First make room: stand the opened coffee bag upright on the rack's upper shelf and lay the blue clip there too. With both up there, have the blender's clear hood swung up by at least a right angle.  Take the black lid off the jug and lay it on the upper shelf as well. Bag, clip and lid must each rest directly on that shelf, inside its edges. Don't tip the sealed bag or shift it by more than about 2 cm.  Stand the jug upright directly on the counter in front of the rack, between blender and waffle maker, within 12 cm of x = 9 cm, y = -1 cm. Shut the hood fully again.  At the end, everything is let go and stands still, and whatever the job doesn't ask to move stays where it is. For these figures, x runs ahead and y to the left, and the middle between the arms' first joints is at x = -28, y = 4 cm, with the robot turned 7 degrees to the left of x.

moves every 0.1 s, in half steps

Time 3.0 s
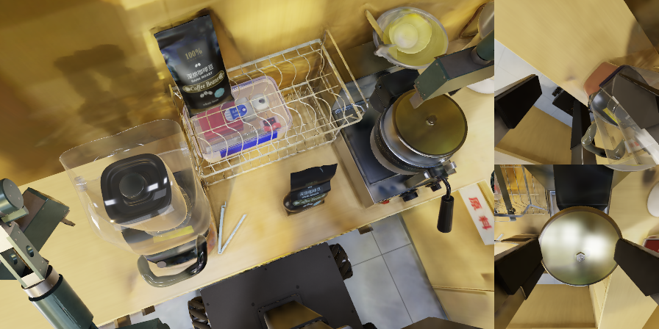C573 R598681341498600504594500535080e627673291 L399696265498600499548502588080e439679214

R492496505504496501500e501498503
R463484518515480501500e503492510
R431470530526464503500e506482519
R403456530535450504500e512476526
R379450517538438506500e516468532
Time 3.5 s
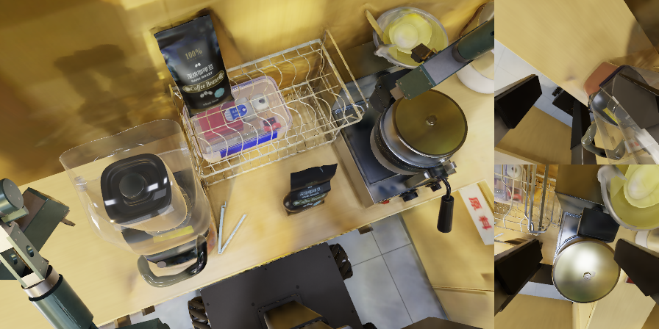C573 R585676346493598519583495556080e629670295 L399696265498600499548502588080e439679214

R361450495538430508500e519462535
R357458466534428506500e521460535
R363468437530428507500e524456534
R380482415521432506500e525458531
R405498405513440505500e523460525
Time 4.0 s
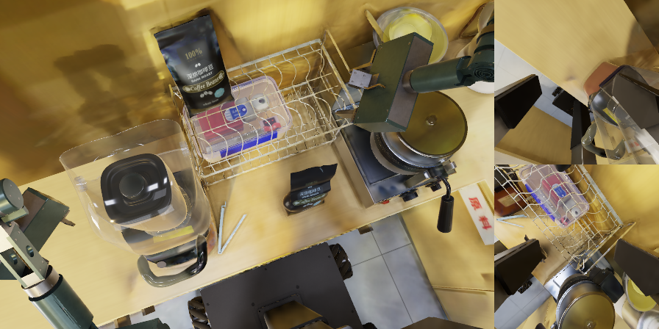C573 R545666332464588532527477594080e636659304 L399696265498600499548502588080e439679214

R430506408507450505500e522466521
R456508424504464501500e516474514
R477504453502478501500e507484509
R490500481502490501500e503494503
R496498494
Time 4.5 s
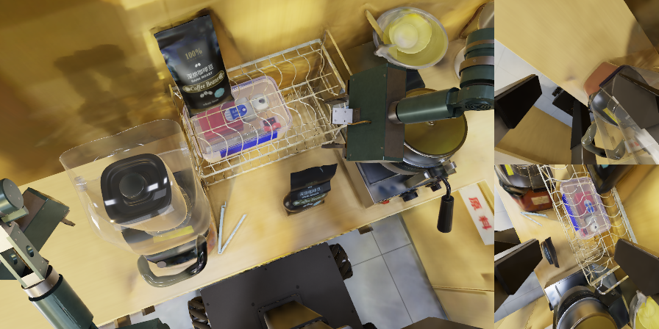C573 R537668319456587524505475597080e639653307 L399696265498600499548502588080e439679214

R495498496
R494498498
R496496499
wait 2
R495502496e502498501
R488510491500496500500e505492504
R480524484500490500500e512484509
R474536478502486501500e519474511
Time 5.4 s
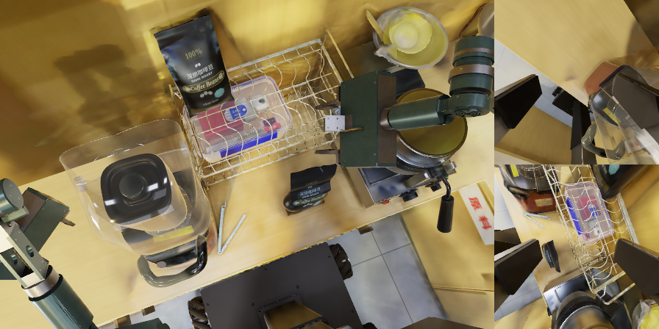C573 R533671316454586522499474597080e641650308 L399696265498600499548502588080e439679214

R476548474501484498500e522466515
R483560472500482496500e523460517
R491570473500482496500e528456517
R503578475499486497500e531452516
R514580480497488497500e531452514
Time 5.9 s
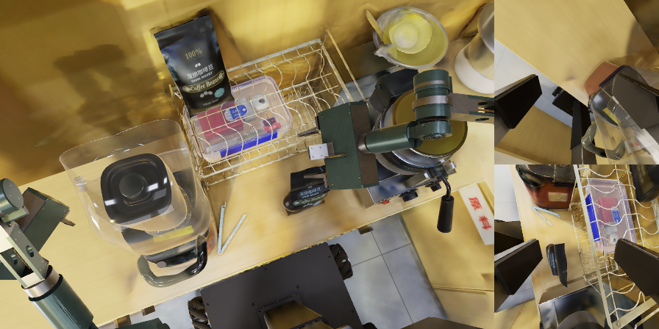C573 R529687309452586515485475596080e647641312 L399696265498600499548502588080e439679214

R527580484496490494500e527452512
R533576493498494495500e526454510
R537568499498496495500e525458507
R538556501e521466506
R531542503499500497500e516474502
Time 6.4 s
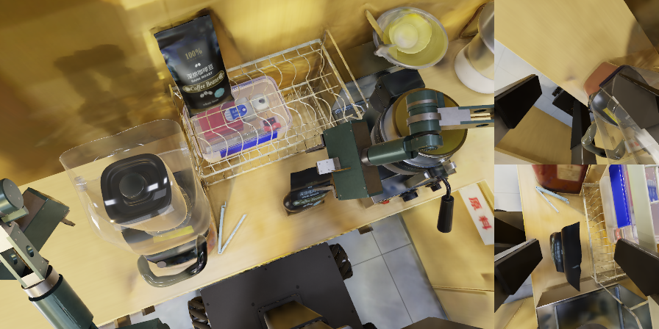C573 R538707306454588509479479595080e654629314 L399696265498600499548502588080e439679214

R521524501e508486501
R508508501e502494501
hold
hold
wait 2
R499510497500498500500
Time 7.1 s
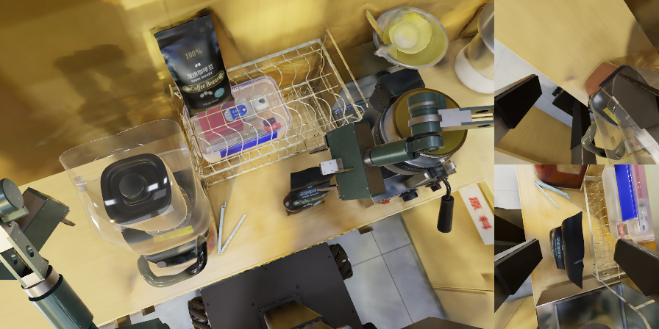C573 R539709307455589509479479595080e655627314 L399696265498600499548502588080e439679214

R498522495
R496524492
R497526490498498499500
R497526490
R498526493500498500500
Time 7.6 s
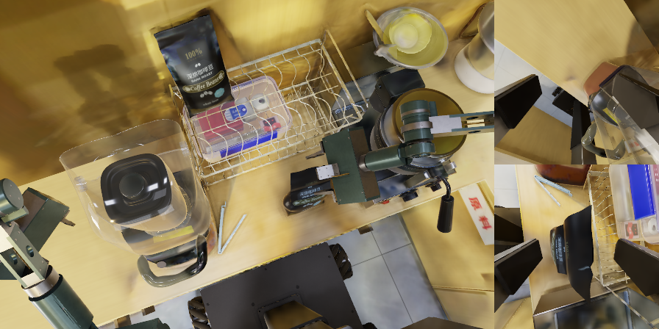C573 R538716305455589508477479595080e654630314 L399696265498600499548502588080e439679214

R499526491
R502526490e491504501
R502526490e490502503
R502526490
R502526490
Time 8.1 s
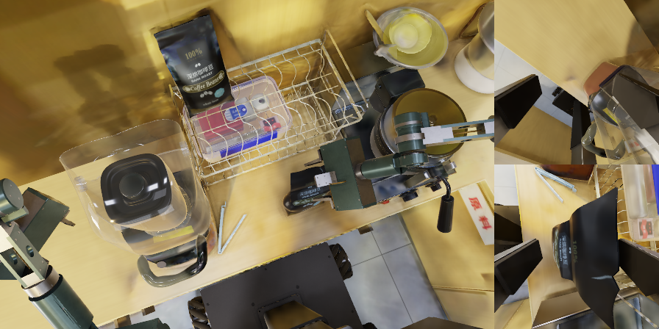C573 R539722303455589508477479595080e652632314 L399696265498600499548502588080e439679214

R501524492
R501512496501500498460
R501502498500500500460
R498500499500498500460
R500500500500498500460
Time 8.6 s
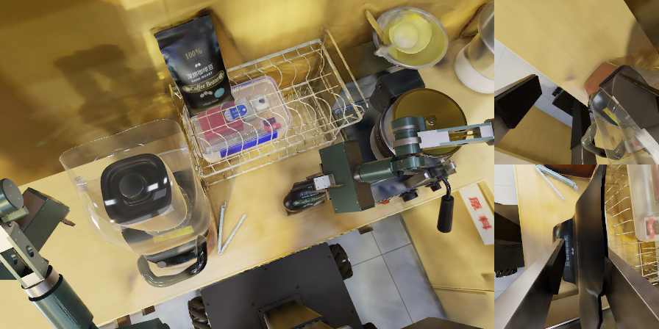C573 R539725302455589508476479595016e652634313 L399696265498600499548502588080e439679214

R500500500500500500474
R500500500500500500494
hold
hold
hold
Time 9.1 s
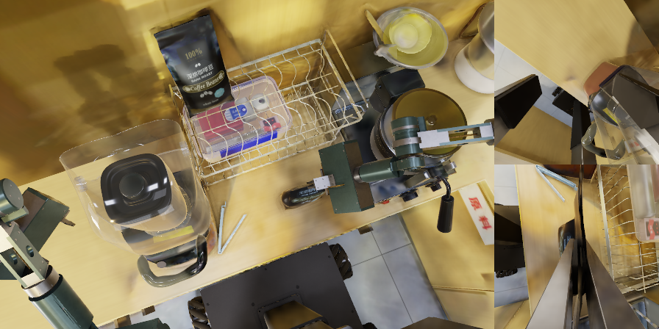C573 R538725302454589508476479595002e652634313 L399696265498600499548502588080e439679214

R500476500
R498452499
R493424502497510501499
R486400503495520502499
R480392503493524502499
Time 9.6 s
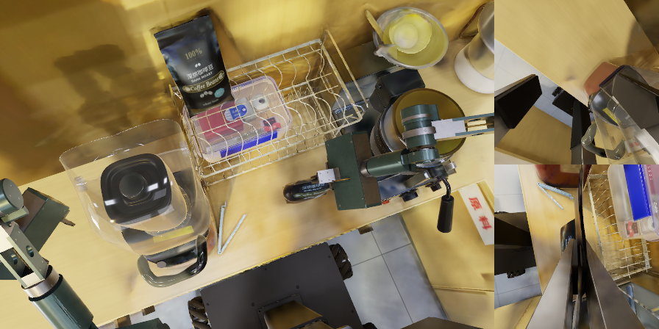C573 R538708302457590509486483598002e651627316 L399696265498600499548502588080e439679214

R475390504491528501499
R475390504493528502499e469442521
R475390504493528502499e467436520
R475388505492528504499
R475388504492528504499
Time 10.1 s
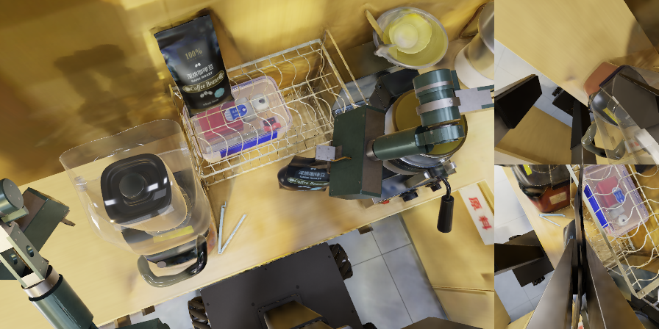C573 R532678303459590513514492599002e643613320 L399696265498600499548502588080e439679214

R476390502493528502499
R474390501493528502499
R475392504492526504499e463430503
R477396504492526504499e466428500
R483420505496520500499
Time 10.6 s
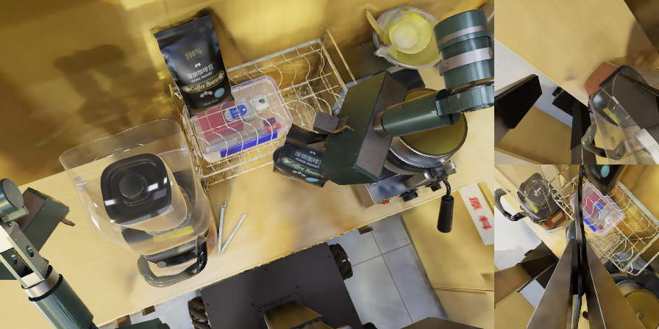C573 R527653303462591516538499593002e634598322 L399696265498600499548502588080e439679214

R485442501497514501499
R492470499499508502499
R496492499
hold
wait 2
R497496508e500504500
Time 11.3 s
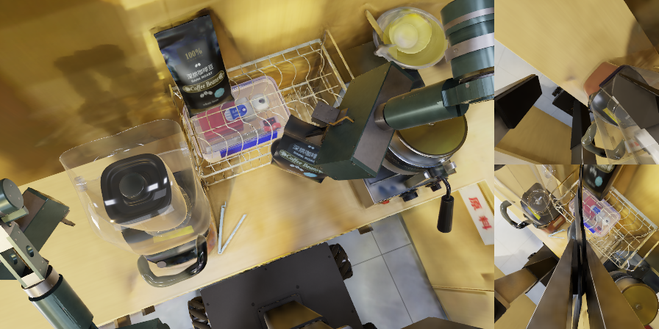C573 R526645303463591518543500590002e631594321 L399696265498600499548502588080e439679214

R486488531501500503499e499514502
R477480562502498505499e499526504
R476476589504498506499e499538504
R480478612504500506499e497548503
R490486624e497554503
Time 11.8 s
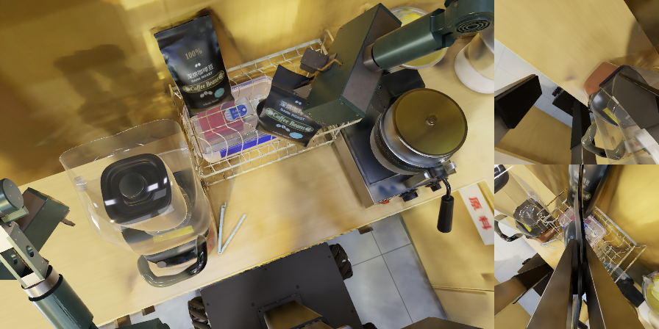C573 R520639326459589521541498591002e630603322 L399696265498600499548502588080e439679214

R506498632e497556501
R522514632498504499499e501556498
R537528625497504497499e501554496
R543538608495502496499e501550496
R545542587493502495499e504542495
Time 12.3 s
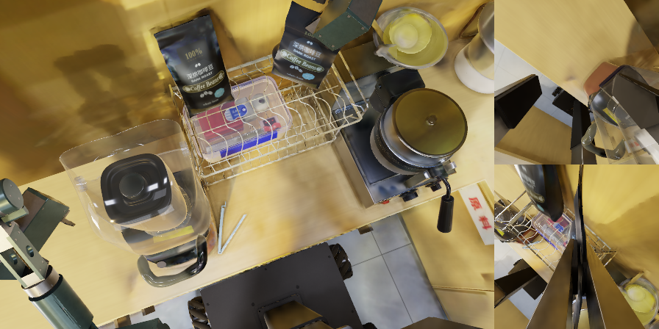C573 R527645357461590520543499590002e630616322 L399696265498600499548502588080e439679214

R539536561494502498499e503530497
R522522534496500499499e503518497
R508510512e498506499
hold
hold
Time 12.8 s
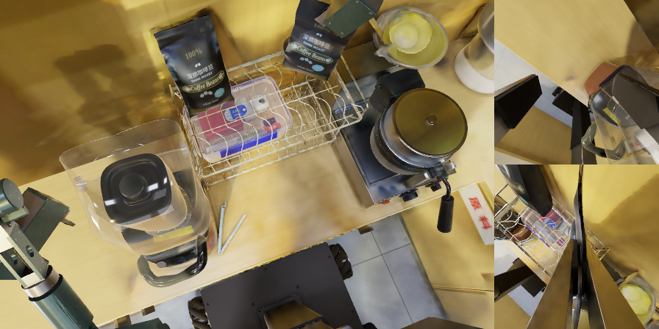C573 R533650366463591517543501590002e630620321 L399696265498600499548502588080e439679214

hold
hold
hold
hold
hold
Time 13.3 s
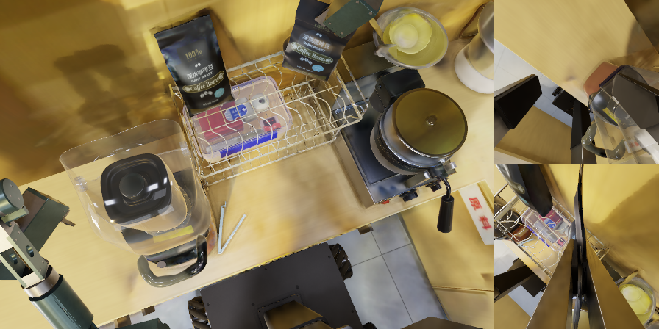C573 R533650366463591517543501590002e630620321 L399696265498600499548502588080e439679214

R500510500
R500520500
R501522503
R504522506
R508516512
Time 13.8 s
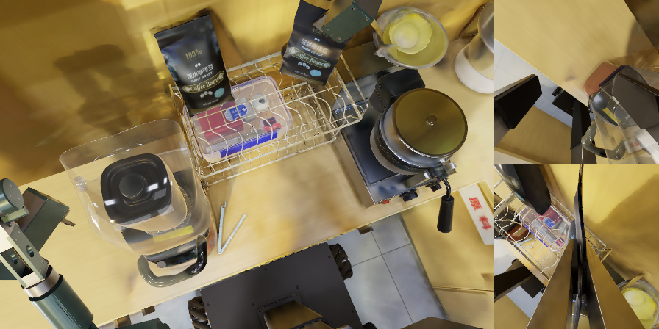C573 R533654366463591517543501590002e631622320 L399696265498600499548502588080e439679214

R510510519
R509508521
R510508519
R505506508500502500533
R501502503500500500533
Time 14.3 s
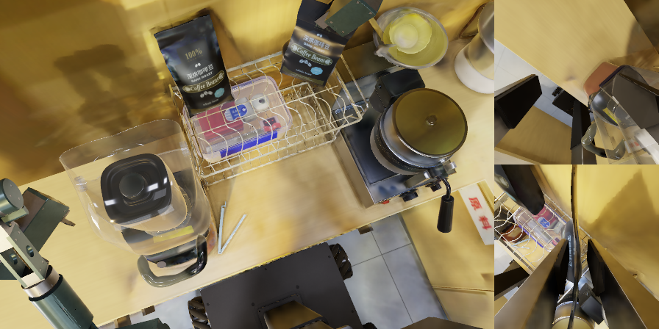C573 R535655371462591518543500590027e632622320 L399696265498600499548502588080e439679214

R502500501500500500514
hold
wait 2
R506484496
R513468494
R522448487
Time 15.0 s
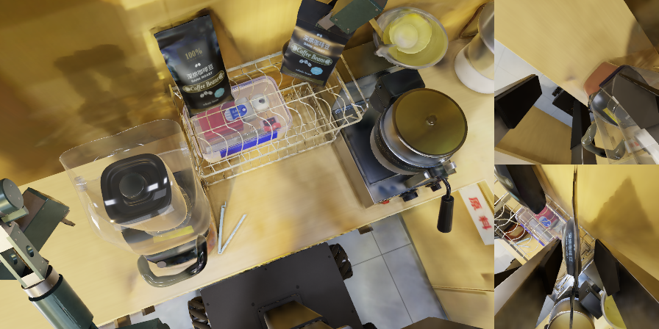C573 R537651369463591517543500590034e633621321 L399696265498600499548502588080e439679214

R527432480
R518436458
R508442437
R507450436
R506454438
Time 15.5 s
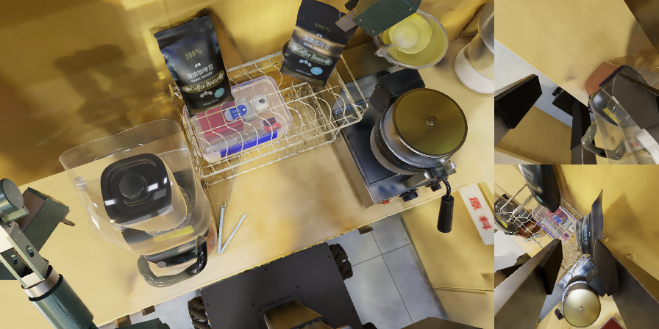C573 R541636355463591517543501590034e637615321 L399696265498600499548502588080e439679214

R503464452
R501474468
R502488484
R500496496
hold
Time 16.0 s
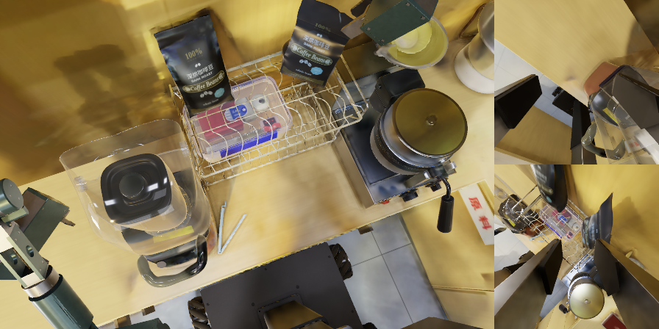C573 R541631349462591518543500590034e637613322 L399696265498600499548502588080e439679214

hold
R483526487496492499500e492510499
R441594451487472495500e471536498
R398674394477452492500e445566493
R379730336469438493500e428588482
R387750287463432495500e419600470
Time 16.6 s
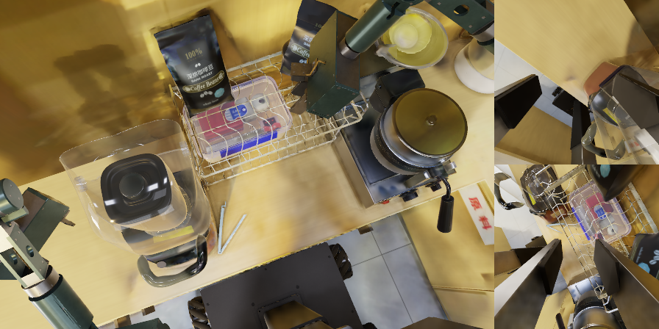C573 R518670322464592486505517598034e625627319 L399696265498600499548502588080e439679214

R444642368480462497500e453558478
R460626359481466499500e457556473
R446664301473452505500e441574459
R469652301475456504500e446570456
R486584377486476503500e468542471
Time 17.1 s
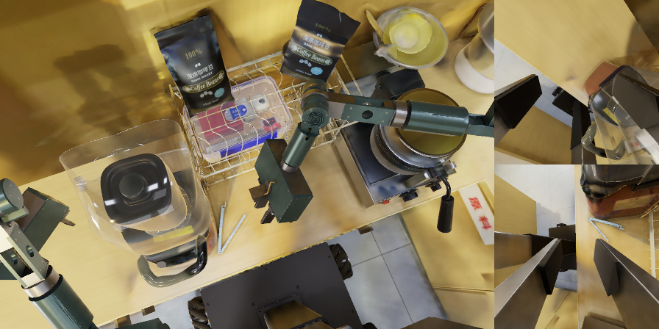C573 R507707280473586457470535589034e612644311 L399696265498600499548502588080e439679214

R498530452494492500500e487516489
R499504491
hold
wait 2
R497514497504496501500e492500499
R486550491510488502500e473500492
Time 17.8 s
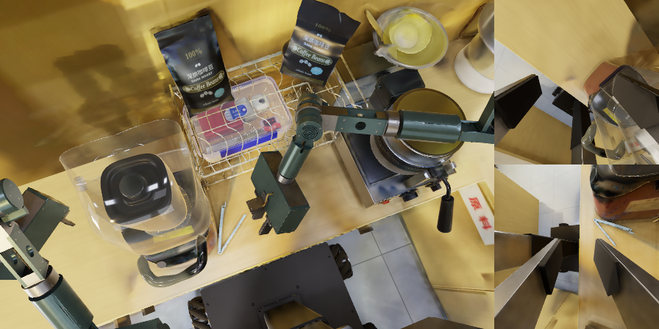C573 R505713274475586455464535587034e608646309 L399696265498600499548502588080e439679214

R476592485518476502500e446500484
R473624488528464504500e430500476
R473638498537456505500e420498468
R475634516542452507500e417494465
R475616533544450508500e422490463
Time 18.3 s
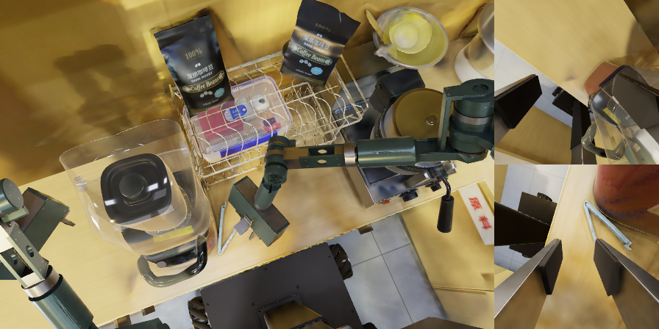C573 R498747276483596477432506573034e591646302 L399696265498600499548502588080e439679214

R472586547543452505500e430488464
R472554547537462505500e445490469
R481528529522476504500e468492482
R493510508508490501500e488498493
hold
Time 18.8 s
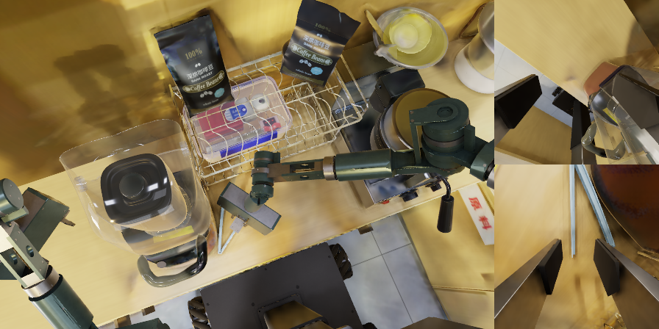C573 R493758285483598495416488553034e580644296 L399696265498600499548502588080e439679214

hold
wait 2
R501510498500502500494
R503522497500502500494
R503520497
R501520498
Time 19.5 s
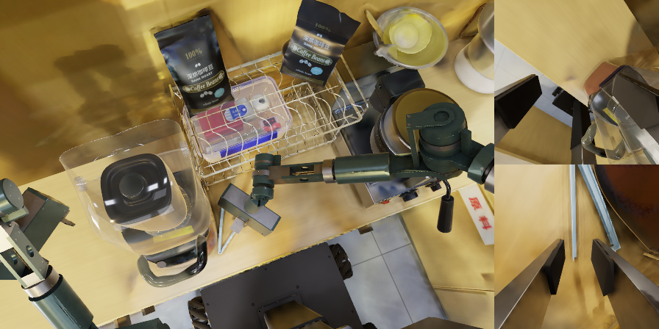C573 R493761285483598495417488554028e580646294 L399696265498600499548502588080e439679214

R499526497e505530481
R501520496e506530483
R498520493
R497526497
R496518499
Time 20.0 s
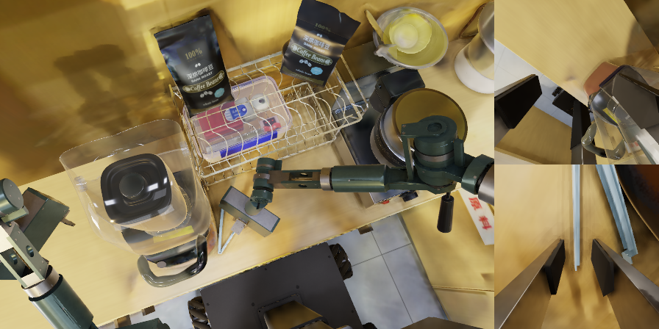C573 R494768284483598495417488554028e580651290 L399696265498600499548502588080e439679214

R499508497500502500480
R500504500500500500480
R500502500500500500487e507514494
R500502500500500500492e507512494
R500500496
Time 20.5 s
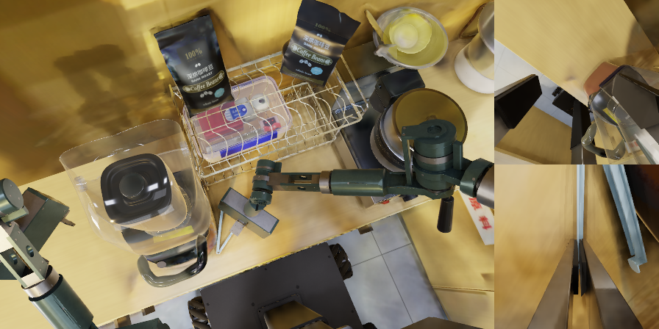C573 R493768284483598495417488554001e580653289 L399696265498600499548502588080e439679214

hold
hold
R506480502
R511458504
R518432509500506500499
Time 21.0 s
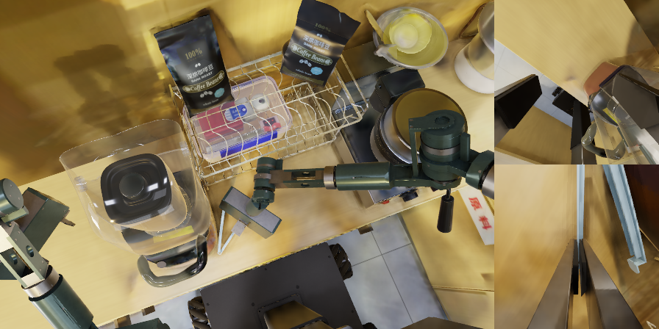C573 R495762283483598495417489555001e583650294 L399696265498600499548502588080e439679214

R524414511500510500499
R525406513500514500499e546462555
R526402512500518500499e544462548
R521400508499520502499
R520402510502520501499
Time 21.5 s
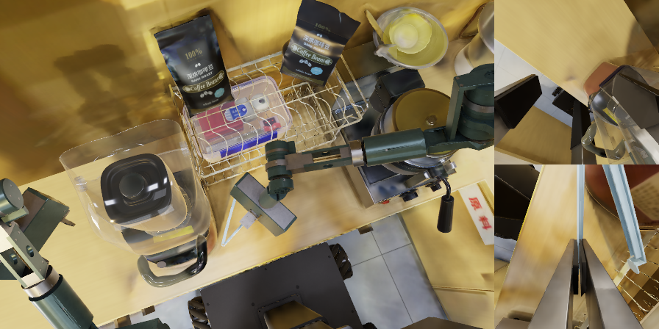C573 R502737285483599497428490568001e593638307 L399696265498600499548502588080e439679214

R522402510502518501499
R520400510502518501499
R520402510500518500499
R521402508499518502499
R524400511501520503499
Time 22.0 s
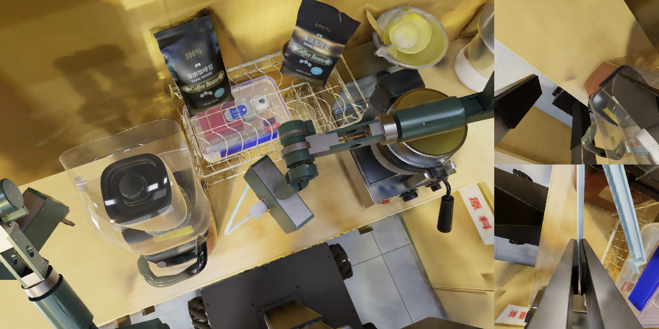C573 R509711286483599500441490580001e600624315 L399696265498600499548502588080e439679214

R526400512502520501499
R524404509502518501499
R523408508501516503499
R518430509500512500499
R512450509500510500499
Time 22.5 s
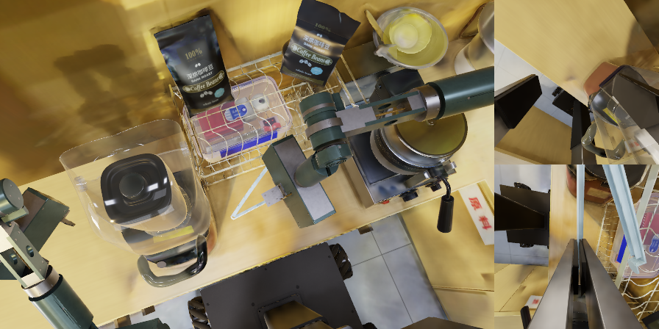C573 R515688288484599502454491588001e605612319 L399696265498600499548502588080e439679214

R502474505
R499492504
hold
hold
R487500517e498504499
R463502554503500503499e491514497
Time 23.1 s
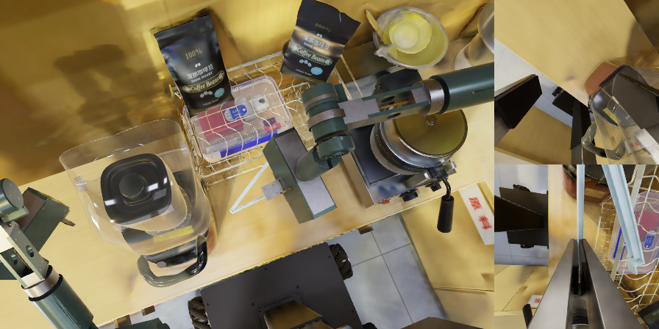C573 R515686290484599503456490589001e606611319 L399696265498600499548502588080e439679214

R445508597e486526493
R445516620e480534490
R459526623e478534490
R477530602498502499499e483530489
R492522563e488518493
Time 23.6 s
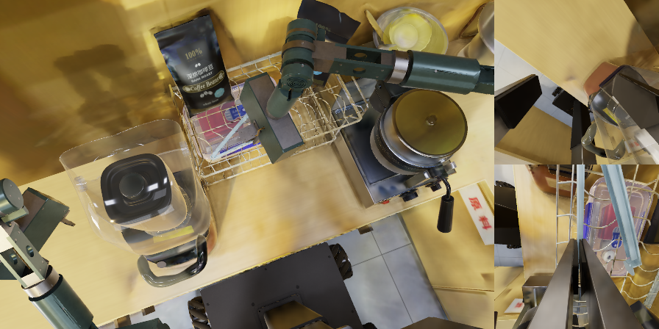C573 R503692321483599504456489589001e601618317 L399696265498600499548502588080e439679214

R498508523e492506497
hold
hold
hold
hold
R499506502 L501500498504504495470
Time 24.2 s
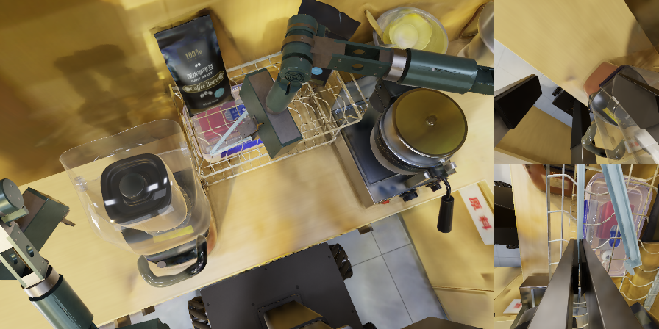C573 R503693322483598503456489589001e601619316 L400696265499600499549501587070e438679214

R498512499 L502500494509508488470
R500512500 L503500491513512481491
R500514500 L504500489520514475500e480508480
R500514500 L503500486520514473500e478508479
R500514500 L500500483517514477500
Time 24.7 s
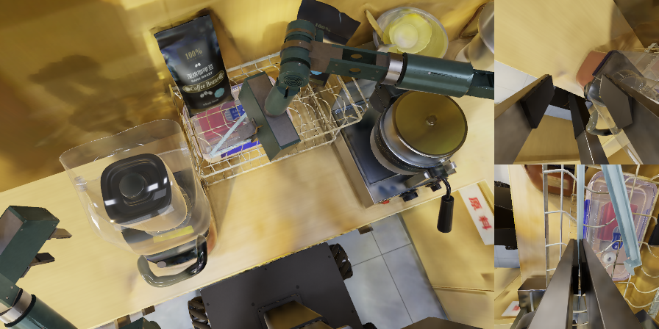C573 R502696322483598503456489589001e600621316 L401696262520597513558477579051e436680211

R500508500499500497521 L503498486520516475500
R500502500499498497521 L504498489520516475500
R500500500500498500507 L502498488520514475500
L503500486520514473500
R503476499 L503486486518514475500e477496498
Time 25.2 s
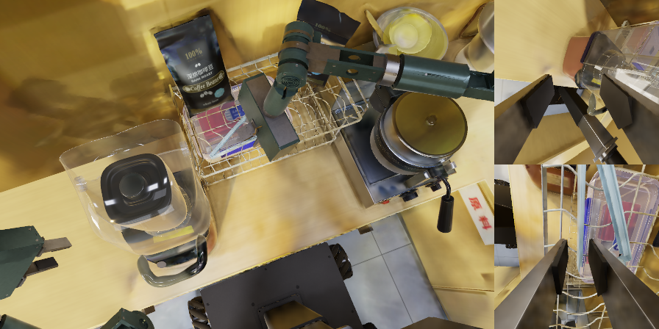C573 R503696322484599503455490589022e601621316 L403695259547585526559448562051e434680211

R507454498 L503474486518516475500e473492505
R503448491500508513500 L500470487520516475500
R499448480500514523500 L502468488520514475500
R498454478498516527500 L502470488520514475500
R496460475498516529500 L502472488520516475500
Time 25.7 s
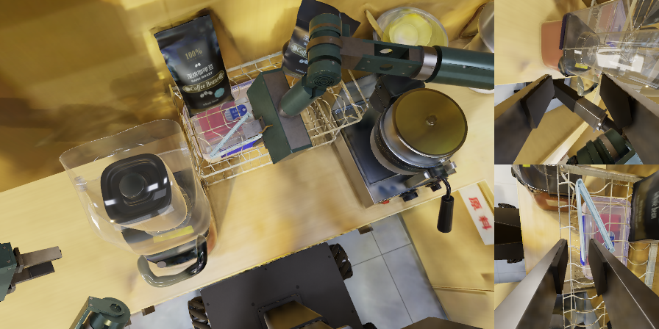C573 R502683317467594504467484593022e610619319 L405687255570565530552425541051e428677214

R501470481498512523500 L502478490517512478500
R500480487499508515500 L500484494513510483500
R500490494500504506500 L501492496507506492500
L500498500
hold
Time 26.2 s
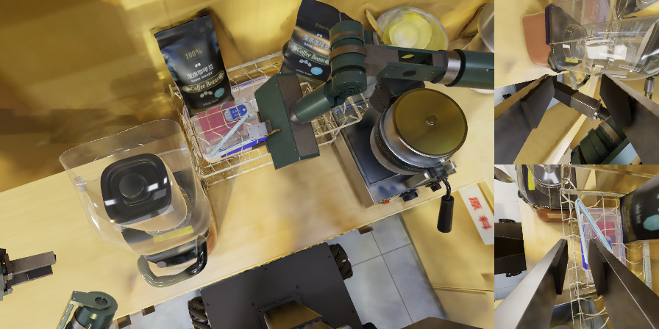C573 R502679314459591506474482595022e617619320 L405684253578555530546417532051e425675215

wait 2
L499504502e498504493
L501518503505502504500e497520469
L508536503511506506500e495536438
L522552499512512502500e492546412
L541560494511514498500e492548390
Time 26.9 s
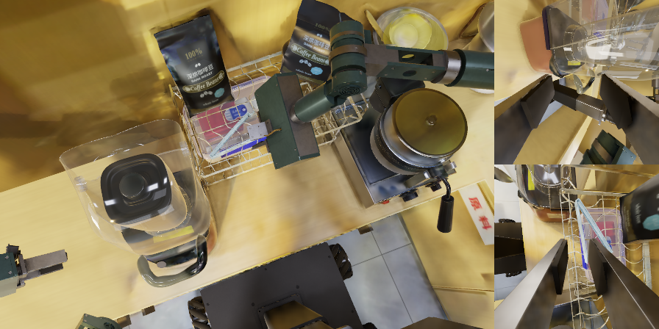C573 R502679314459591506474482595022e617619320 L408692255578553532549415521051e424682201

L561560484512516492500e493544374
L583556473512516485500e494536368
L594550464508514477500e496524366
L597540457504512472500e496512379
L589530456500508472500e498504397
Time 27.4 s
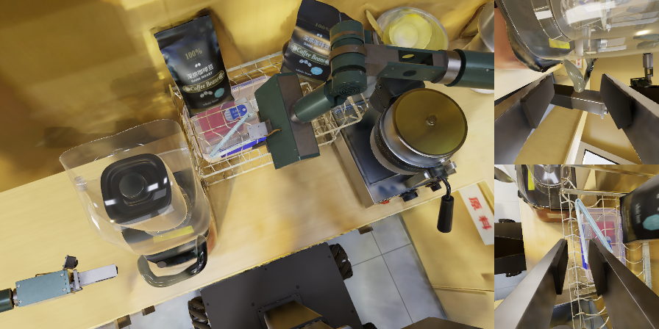C573 R502679314459591506474482595022e617619320 L431703249590533527533406506051e423689169

L570520462496506477500e497498422
L541510475497502486500e498498452
L515504488e501498481
L503502497
hold
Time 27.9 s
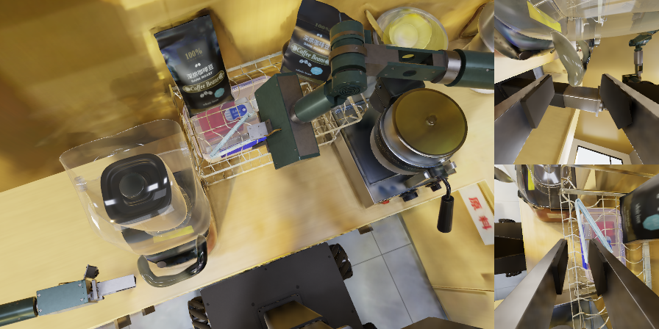C573 R502679314459591506474482595022e617619320 L439705245593525525525403507051e423689159

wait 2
L510504502500500500495
L522508504500500500495
L522506504
L522506504
L526508505
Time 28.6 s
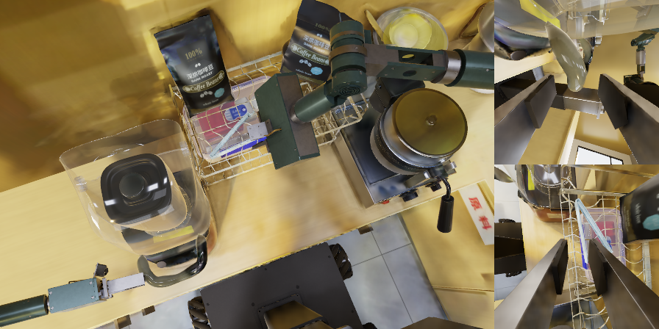C573 R502679314459591506474482595022e617619320 L444707246593526525525403507047e425690159

L521506506
L521506506
L524508505
L520506503
L510502502500502500495
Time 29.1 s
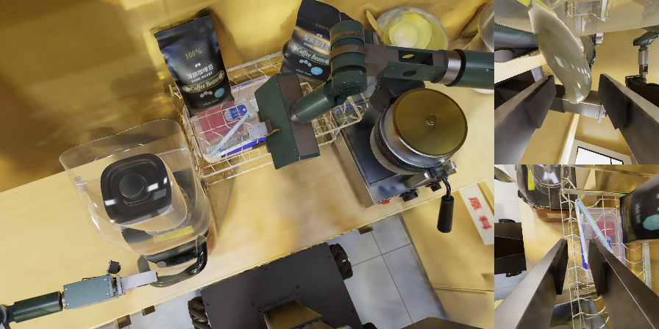C573 R502679314459591506474482595022e617619320 L449708247593526525525403507047e429691159

L502500501500502500495
L500500500500500500494
L500502500500500500494
L500502500500500500494
L500500500500500500494
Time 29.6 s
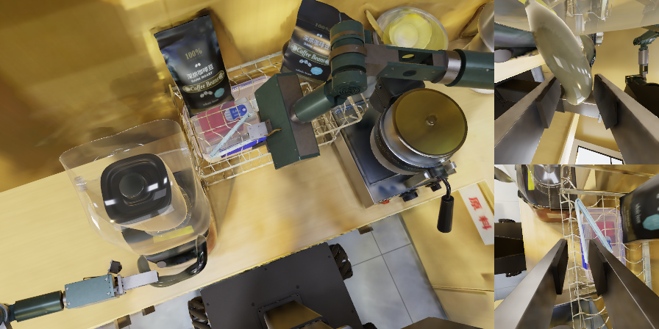C573 R502679314459591506474482595022e617619320 L450708247594526524525403507035e429691159

L500500500500500500494
L500500500500500500494
L500500500500500500494
L500500500500500500494
L500500500500500500494
